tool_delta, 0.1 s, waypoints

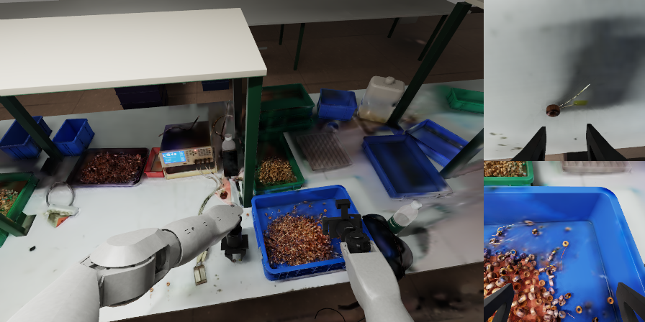R 362 834 439, 9 62 78, 99 -14 1, 89. L -21 957 330, 7 93 -35, 100 -6 5, 33. Base. Camera 989, 0 75 66, 100 0 0

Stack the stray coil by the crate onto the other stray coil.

R501500500501500500500 L506495473500520505501 B500500500
